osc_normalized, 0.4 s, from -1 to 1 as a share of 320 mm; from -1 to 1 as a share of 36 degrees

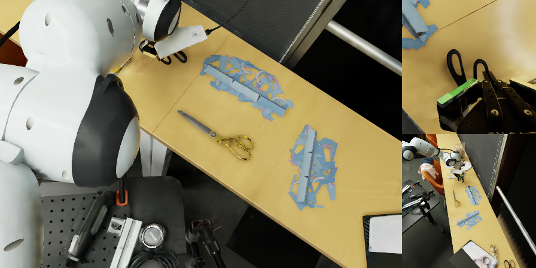R 696 -218 55, 1 1 -100, -50 87 0, 7. Camera 156 -197 852, 34 -16 -93, -5 -99 15

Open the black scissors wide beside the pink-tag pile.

[0.000, -0.001, 0.001, 0.000, 0.000, 0.000, 1.00]
